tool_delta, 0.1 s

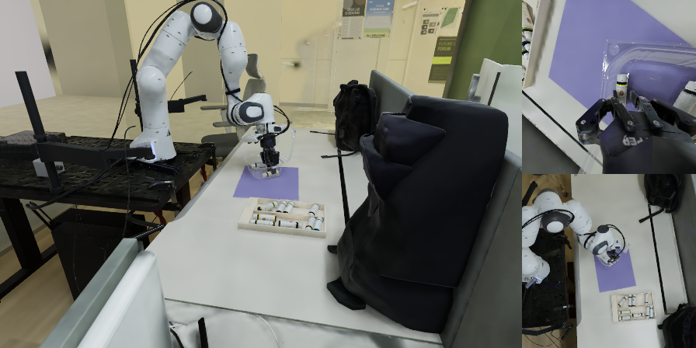R 47 546 1252, 13 95 -27, -46 30 84, 31. Camera 570, 0 41 91, 100 0 0

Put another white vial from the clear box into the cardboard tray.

R496506502501499500499
